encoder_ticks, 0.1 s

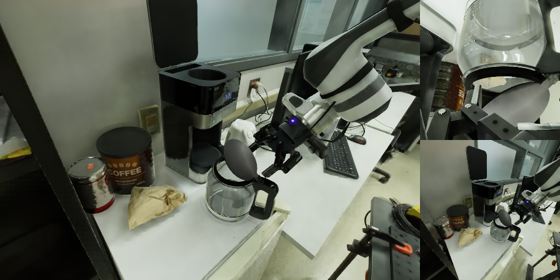R joints 5 6 -5 -139 85 146 -127, 555 82 304, 43 56 -71, -82 57 -5, 88. Camera 419 514 658, 46 -69 -55, -80 -59 7
2108,2115,1995,471,3011,3713,601,88

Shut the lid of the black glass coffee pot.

2111,2134,1999,476,3052,3729,710,88
